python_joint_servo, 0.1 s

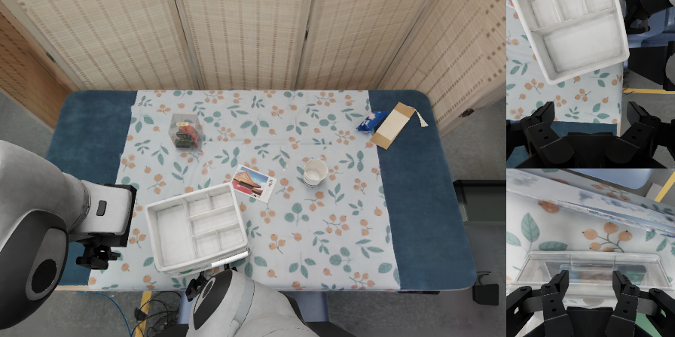R joints 70 9 -16 -152 -99 162 -90, 258 94 70, 50 10 -86, -25 97 -3, 53. L joints 0 -41 -1 -154 1 113 46, 327 253 319, 0 3 -100, -100 2 0, 85. Camera 230 -19 864, 38 0 -92, -1 -100 -1
right.servo_j([1.224, 0.152, -0.279, -2.645, -1.731, 2.820, -1.562])
right.gripper.move(0.053)
left.servo_j([0.002, -0.721, -0.014, -2.689, 0.019, 1.965, 0.798])
left.gripper.move(0.085)

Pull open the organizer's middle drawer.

right.servo_j([1.260, 0.102, -0.246, -2.715, -1.716, 2.776, -1.520])
right.gripper.move(0.054)
